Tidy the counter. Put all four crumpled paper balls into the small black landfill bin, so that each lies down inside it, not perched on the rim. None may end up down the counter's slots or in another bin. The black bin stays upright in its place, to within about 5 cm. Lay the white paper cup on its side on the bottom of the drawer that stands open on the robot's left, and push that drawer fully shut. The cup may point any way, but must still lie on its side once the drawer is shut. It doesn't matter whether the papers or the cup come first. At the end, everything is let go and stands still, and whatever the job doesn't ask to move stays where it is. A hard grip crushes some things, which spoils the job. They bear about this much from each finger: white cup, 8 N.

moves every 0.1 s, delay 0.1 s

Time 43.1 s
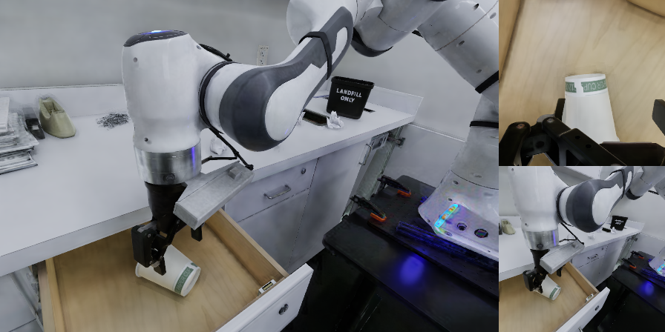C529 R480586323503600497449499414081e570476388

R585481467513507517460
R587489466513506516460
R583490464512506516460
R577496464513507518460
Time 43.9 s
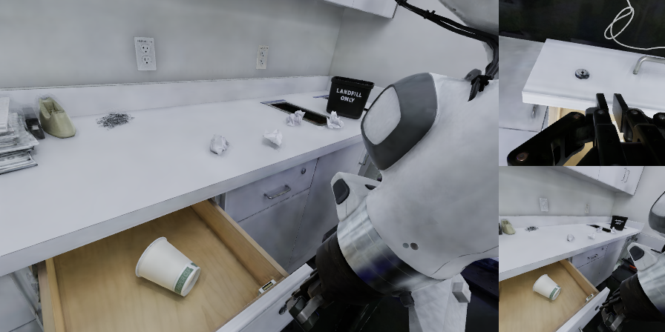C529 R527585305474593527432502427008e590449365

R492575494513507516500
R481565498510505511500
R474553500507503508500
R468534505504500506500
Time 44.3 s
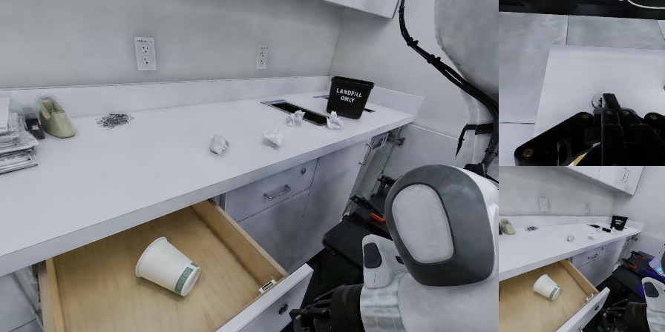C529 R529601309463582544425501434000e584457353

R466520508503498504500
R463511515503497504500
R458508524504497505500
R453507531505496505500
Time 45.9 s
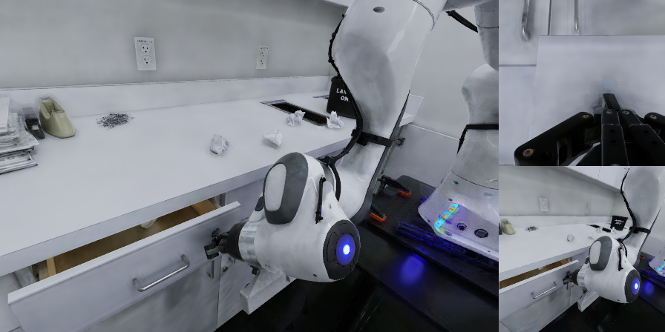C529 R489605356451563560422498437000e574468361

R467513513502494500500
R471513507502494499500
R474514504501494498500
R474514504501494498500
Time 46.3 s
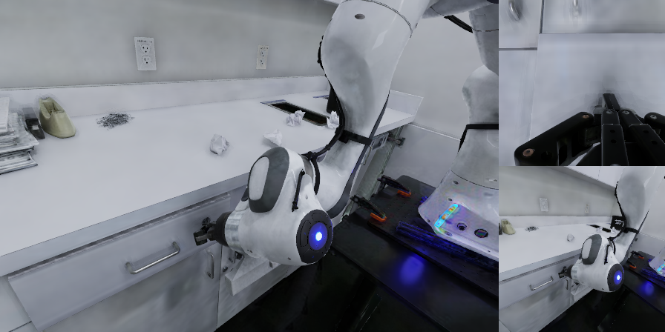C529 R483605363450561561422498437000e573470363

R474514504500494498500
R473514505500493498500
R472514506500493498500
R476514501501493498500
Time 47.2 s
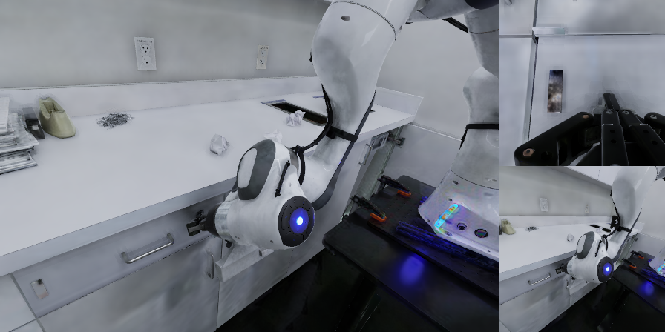C529 R478606369450561561422499437000e572471365

R484512494501495499500
R500500500500500500500
hold
hold
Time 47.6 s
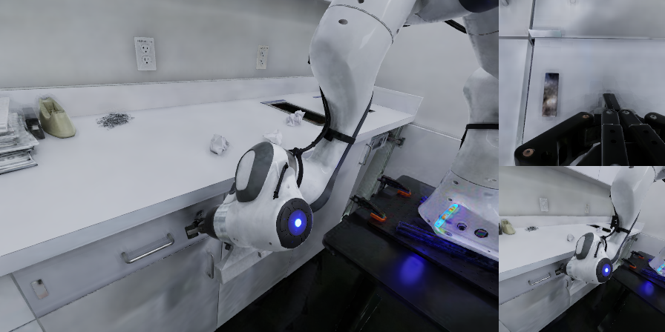C529 R477607368449562560424500436000e571472365

hold
R511492491499500499500
R521486482498500498500
R537468470494501496500
R552453458491502493500
R553430465486503489540
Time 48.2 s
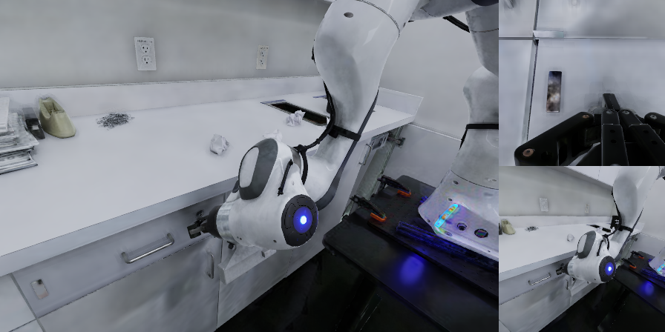C529 R480604365451564559423499437000e574468366

R549414479483504486540
R541404499480505485540
R537401512478506485540
R531409528477506486540
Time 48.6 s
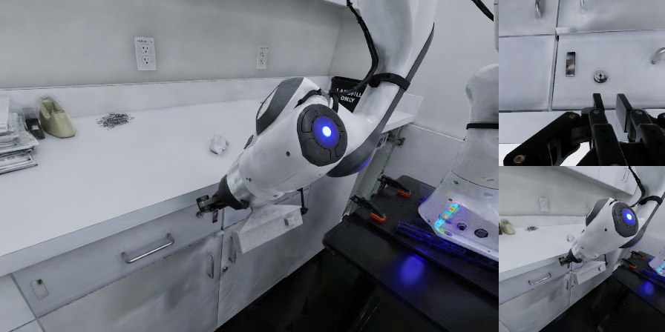C529 R489581360464578550418499443024e588451370

R527419537476507487540
R518439551477507489540
R509456560477508491540
R500472566478508493534
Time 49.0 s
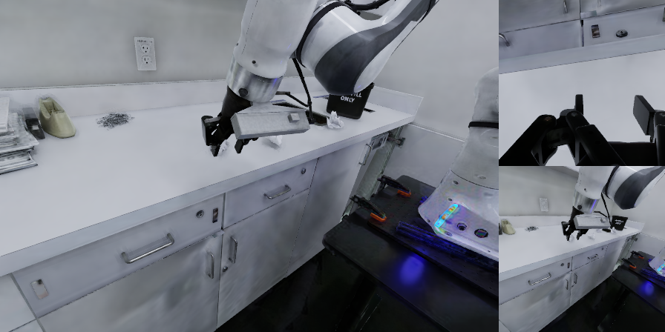C529 R492555377480592533412498452058e605437378

R492482567478509494526
R485487564479508495517
R482489561480508494509
R482493544483506494500
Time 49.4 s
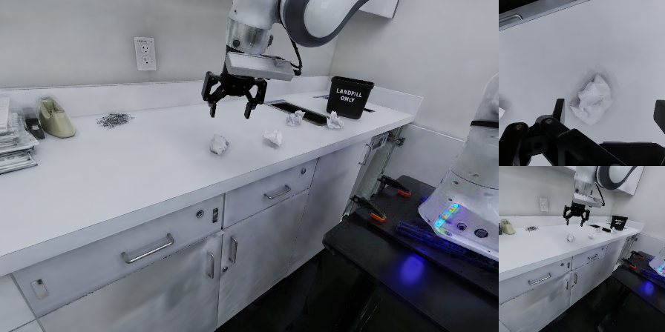C529 R491547403486598516407493464088e609436385

R482497529486504494500
R486501507489502496500
R489503492492500497500
R493504484494499497500
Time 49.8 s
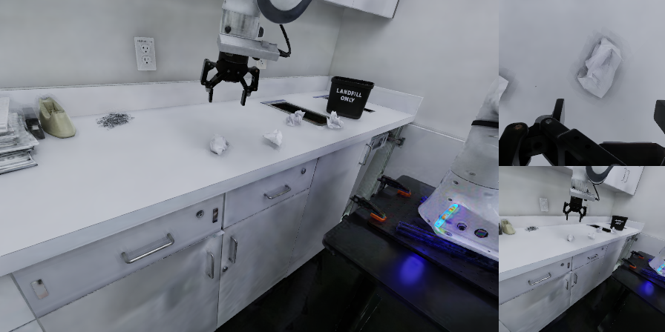C529 R488544418490599506405492470088e605439391

R496503482496499497500
R497502482496498497500
R497502482496498497500
R497502485497499498500
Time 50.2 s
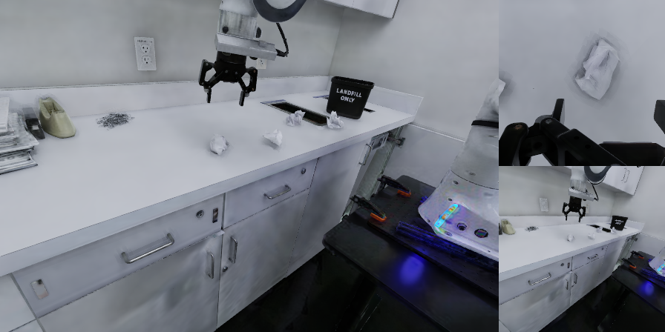C529 R487545417491599504405493470088e604440392

R498502491
R499502496
hold
hold
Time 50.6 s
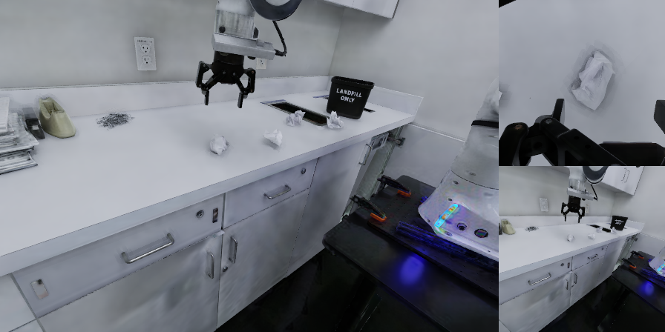C529 R486545413492600502405493470088e603441392

hold
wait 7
R500512504499509498500
R500525508498518496500
R498541511498525495500
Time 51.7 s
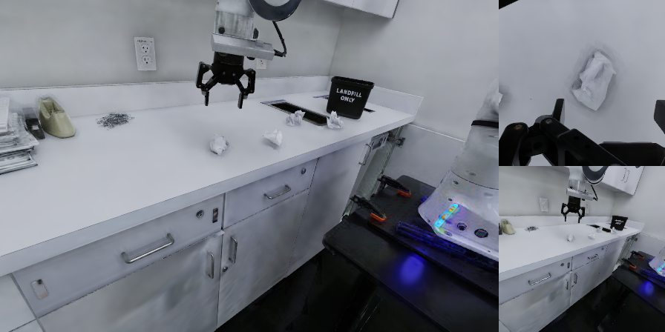C529 R486546414493600502404494474088e602442392

R495554512497529494500
R493560508498521495500
R492561505500512497500
R490554503501506500500
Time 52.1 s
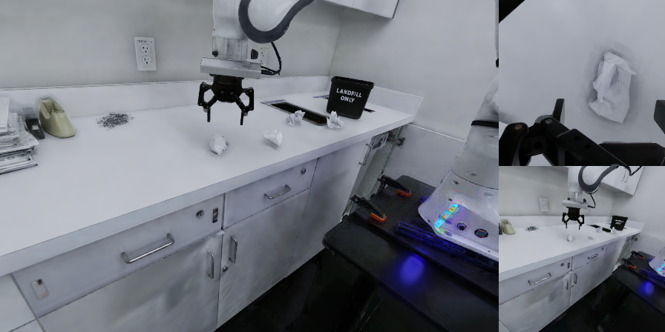C529 R488561417500600499400500497088e596447396

R490547503502503501500
R491530504503501502500
R492516505504500502500
R492505505504500502460
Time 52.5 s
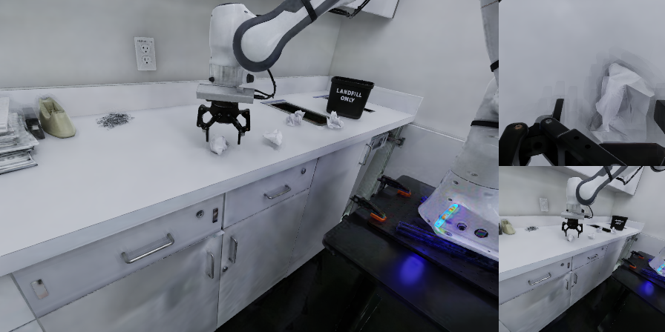C529 R488574416501600497400501501088e590452398

R493501505504500502460
R494500505504500502460
R495502505504500501460
R496502503503500501460
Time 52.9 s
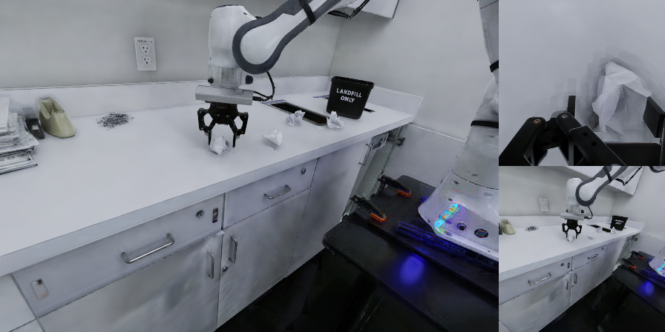C529 R487574417500600498400500501063e590453398

R497502502502500501460
R498502501501500500460
R501503501501500500460
R502504501500500500463
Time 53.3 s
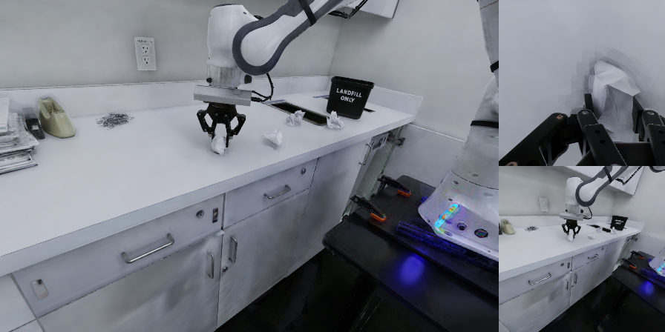C529 R485574417499600500400499501037e590453398

R502504501500500500463
R502503501500500500463
R502503500
R502503500
R502503500
R502503500
R502503500
R502503500
R502503500
R502503500
R502503500
R502503500
R502503500
R502503500
R502503500
R502503500
R502503500
R502503500
R502503500
R503488500
R503473500500500501490
R507447501501500502490
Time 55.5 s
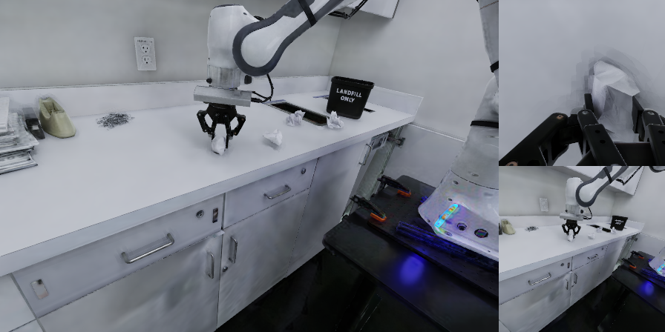C529 R485574417499600501400499501037e590452397

R511422502501500504490
R526407510501500504490
R543403516
R562419527498500501490
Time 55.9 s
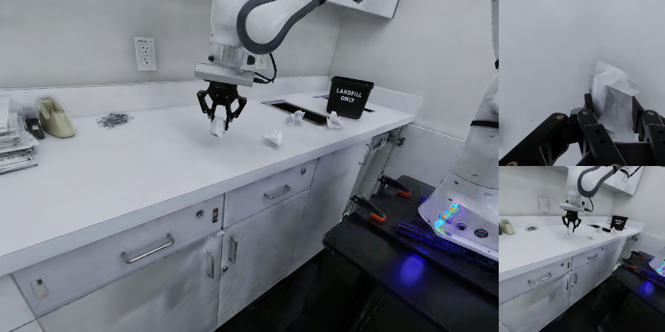C529 R485558422494600504400494502037e596446395

R574437536498500500490
R582458542
R584471543498500498490
R583477542497500498490
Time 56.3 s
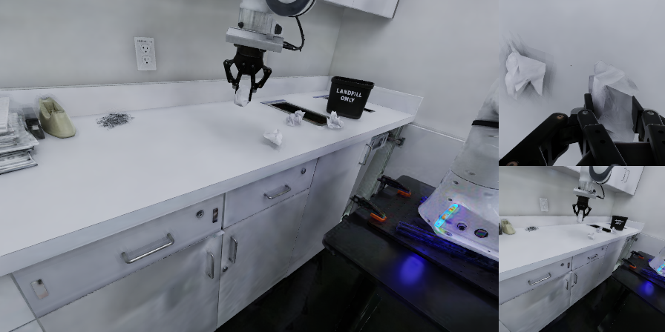C529 R502541437493600506400493504037e611437392

R580478541497500499490
R578477540497500500490
R577476540
R575475539497499500490
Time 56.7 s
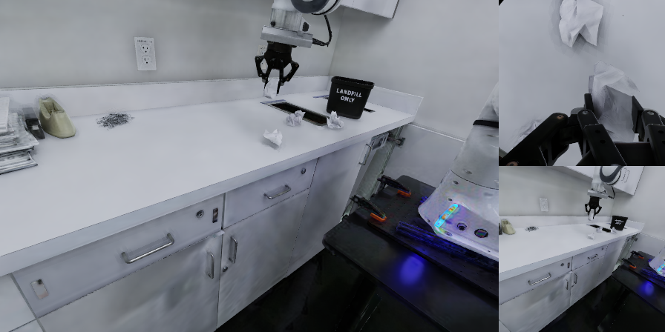C529 R524538456496600507400495507037e622433390

R574475539497499500490
R572476538497500500490
R570477538497500501490
R569477539497499501490
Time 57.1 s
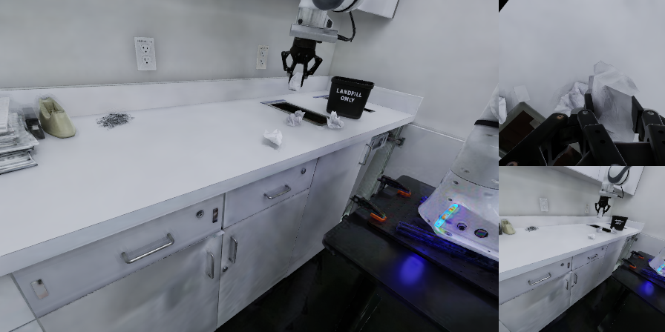C529 R546534475497600508400496509037e629431389

R568477540497499501490
R566477540497499501490
R564476542497499501490
R562475544497499501490
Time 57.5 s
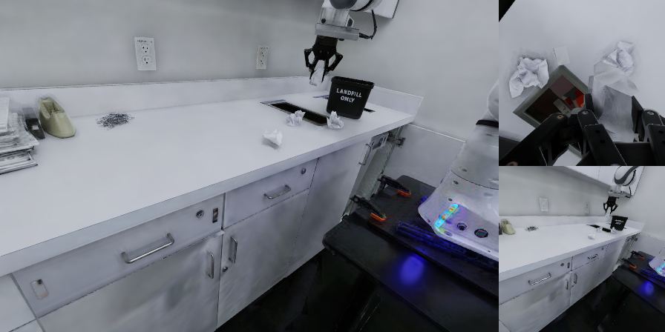C529 R569531492498600509401497511037e633430390

R561475546497499501490
R559477549497499502490
R557479551497499502490
R556481553496499502490
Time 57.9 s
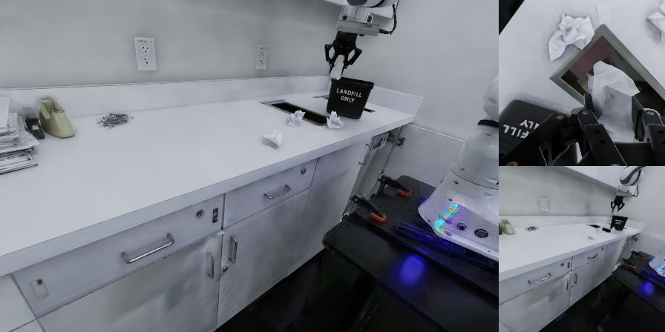C529 R591525508500599510401498513037e635431394

R555481555496499502490
R554481556496499502490
R553481558497499502490
R547482553497498502490
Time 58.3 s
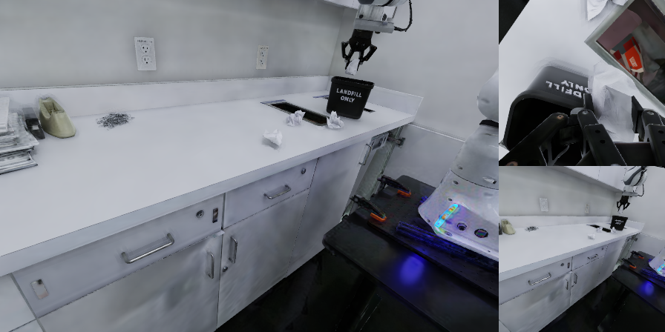C529 R612522525501599510401500516037e635434402

R542483549497498503490
R533484543497498503490
R527484538497498503490
R513486526498497504490
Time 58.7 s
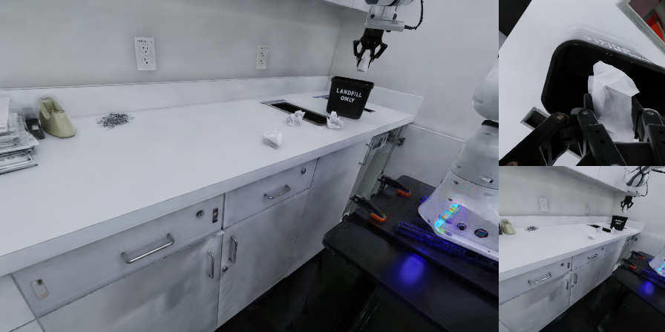C529 R627520538503599510402501517037e634438412

R501488515498497504490
R492489506498496504490
R489489500497496505490
R489489498497497505490
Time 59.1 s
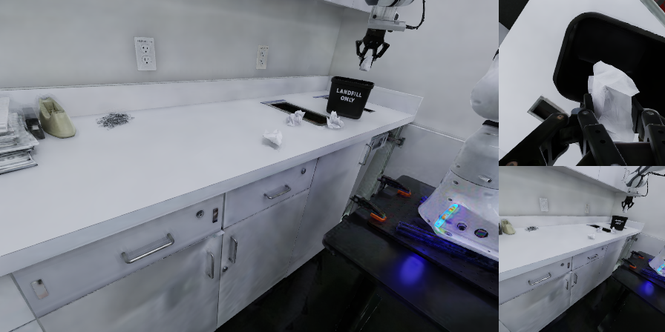C529 R633519545504599510402502518037e634442418

R490489497498497505490
R493490498499498504490
R496494499499498503490
R498498498
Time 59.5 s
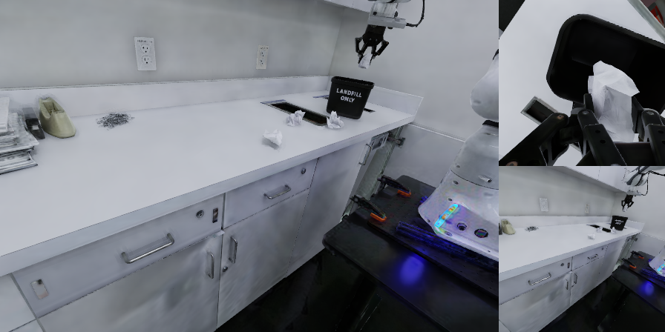C529 R631516545500600509401499516037e634442419

hold
hold
hold
hold
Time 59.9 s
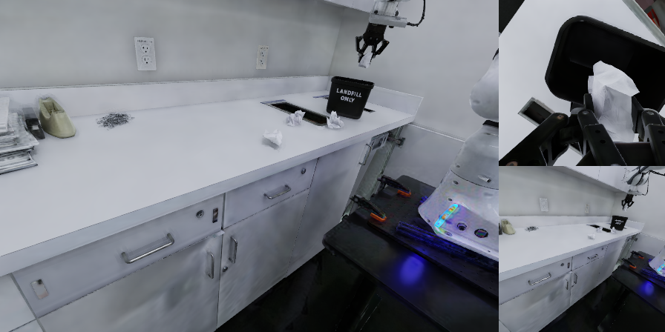C529 R630516545499600508401498515037e634442419

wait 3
R496515500499501498490
R492529500497501497490
R493548500493501493490
R496561500490502488490
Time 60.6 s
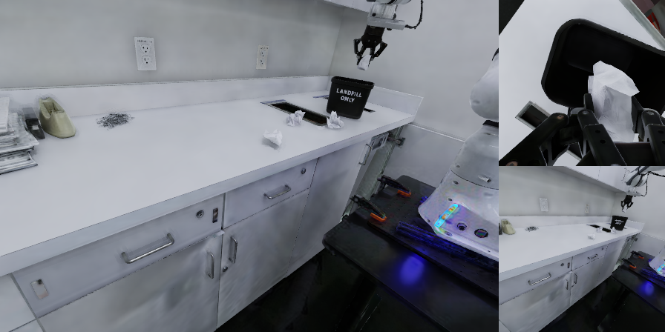C529 R629520544499600505401498514037e633444421

R500566501489502486490
R502565503489501484490
R503558505493501487490
R504552507496501490490
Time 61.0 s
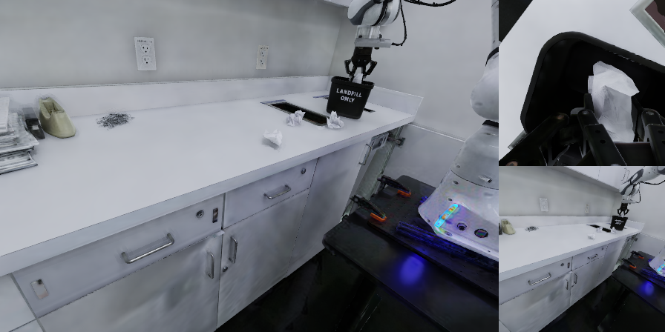C529 R627541543508599494401509513037e629451429

R505548507499501493490
R505546508502501495490
R504541508503501495490
R503538506503502496490
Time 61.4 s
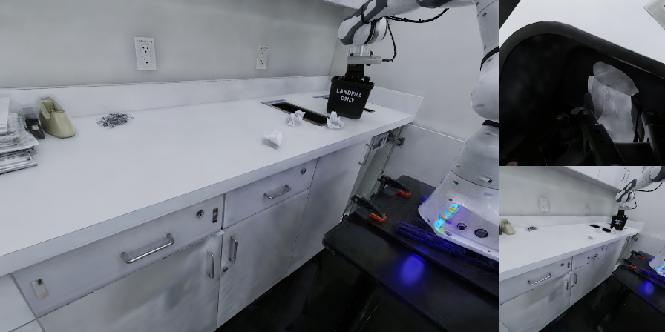C529 R628558543512599489402514513037e627458435

R502524504503502497527
R501512503503501498527
R500502503503501498527
R500497503503501498519
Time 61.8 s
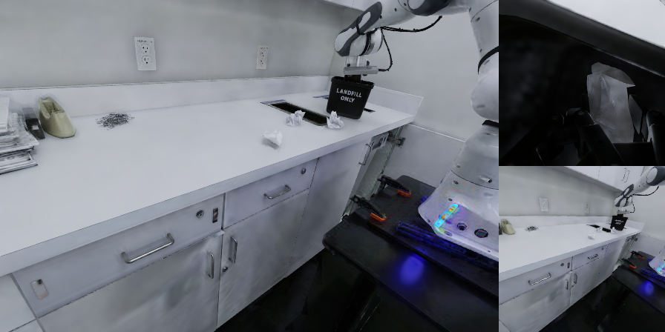C529 R628566544514598489402515513048e626461437

R500496502503501498511
R500496502503501498500
R500496501503501498500
R501497499
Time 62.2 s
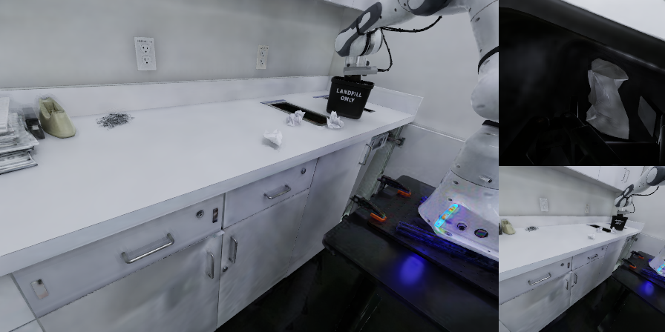C529 R628566545514599491402515514063e626461437

R501497497
R501497496
R502498497
R502498498
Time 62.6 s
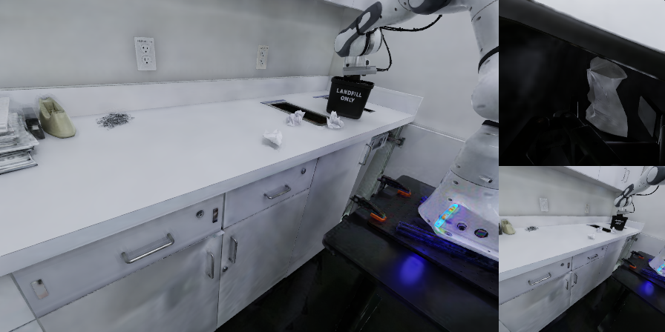C529 R628566545515599492402516514063e625460437

R502499499
hold
hold
hold
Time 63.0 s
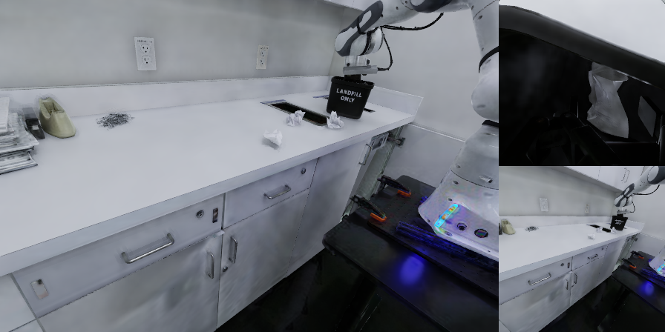C529 R628565544515599492402516515063e626459436

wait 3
R500486501
R500471501
R500445501
R499425499
R498410498501500504500
R498404497505499508500
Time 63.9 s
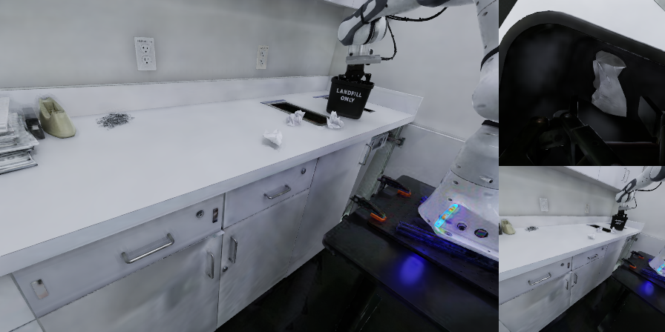C529 R629551545515599494402516515063e627455432

R488415485509498512525
R477427472512497516525
R458460450508495514522
R443488435504493511514
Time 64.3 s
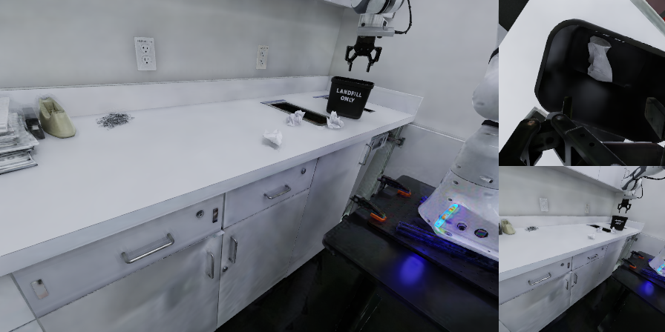C529 R626525544507600505402506516078e630445421

R432509425500493507505
R430519423498494504500
R434520424498494502500
R439517426499495501500
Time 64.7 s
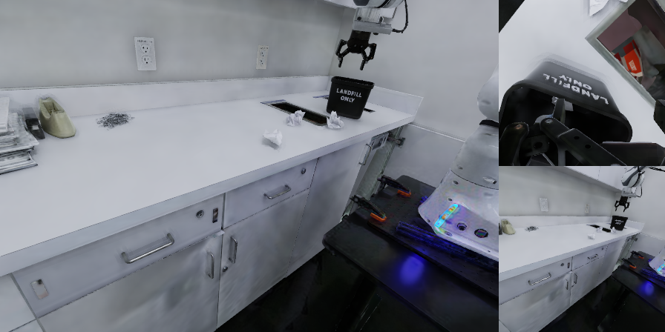C529 R607525524500600506400500510088e633435405

R442514428500495501500
R444512429500495501500
R444511430500495500500
R444511431500496500500
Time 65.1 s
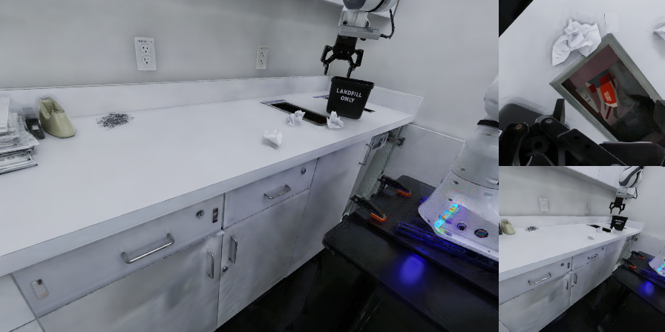C529 R587531503499600504400499503088e634431395

R444512432500496500500
R444512434500496500500
R445512435500496500500
R444512436500496500500
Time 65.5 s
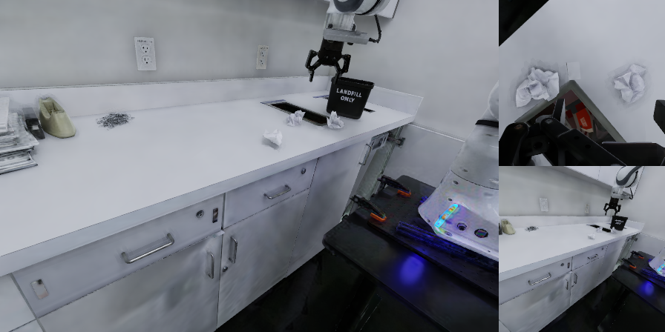C529 R569535481500600503400500498088e635430387

R444512437500496500500
R443512438499496500500
R442513439499496500500
R441513439499496500500
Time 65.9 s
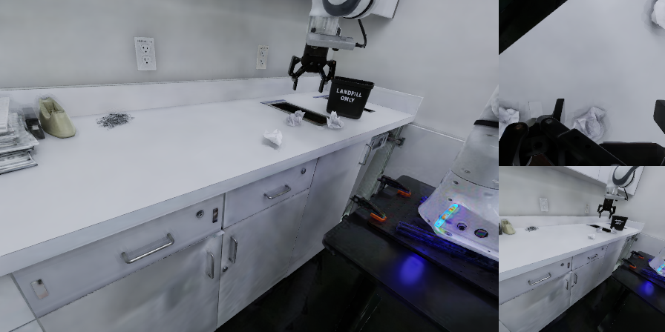C529 R551540461500600502400500492088e633429384

R443513444498497501500
R446514450498497501500
R453514460497498500500
R458513467497499500500
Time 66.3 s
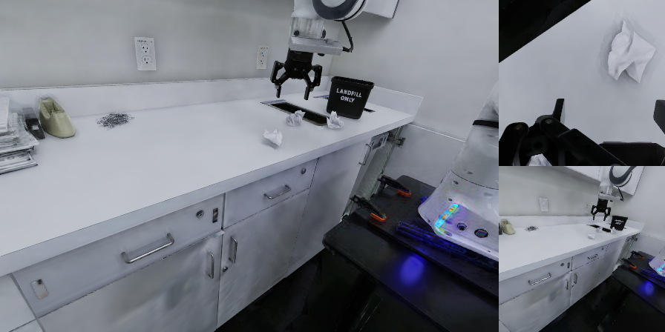C529 R536543442500600503401500487088e630430382

R469508482
R478504494
R485502501
R488500504
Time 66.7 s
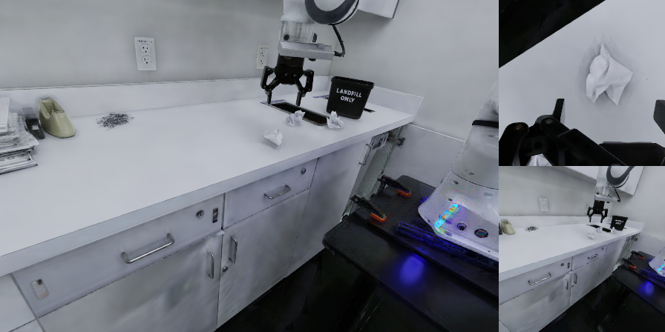C529 R530546434500600502401501486088e626430383

R489500503
R491501503
R494501501
R498501499
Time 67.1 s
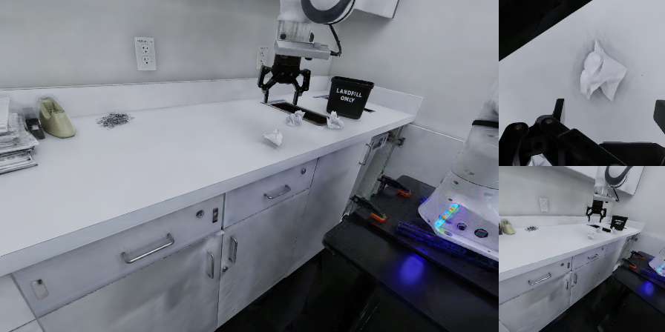C529 R527545435500600502401500486088e625431384

R500500498
R502499497
R503498497
R503498498
